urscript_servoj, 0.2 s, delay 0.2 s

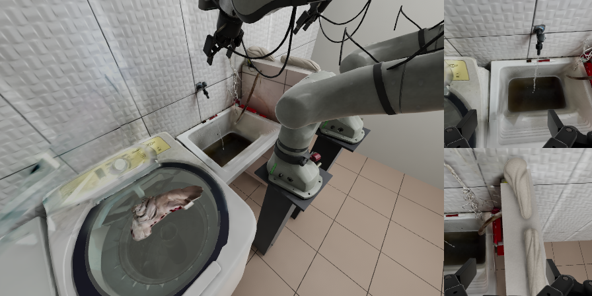R joints -4 -63 -7 -160 -3 127 -10, 353 -284 496, 50 -2 -87, 0 -100 2, 88. L joints 5 -64 6 -161 0 126 8, 346 273 489, 48 -3 -88, -2 -100 2, 88. Camera -183 706 700, 55 -45 -70, -66 -75 -4
servoj([-0.0744, -1.0989, -0.1269, -2.7986, -0.0518, 2.2133, -0.1675]) # right
rq_move(0) # right
servoj([0.0842, -1.1083, 0.1040, -2.8130, 0.0081, 2.1918, 0.1445]) # left
rq_move(0) # left

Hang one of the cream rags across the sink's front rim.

servoj([-0.0770, -0.9928, -0.1517, -2.7018, -0.0754, 2.0291, -0.2158]) # right
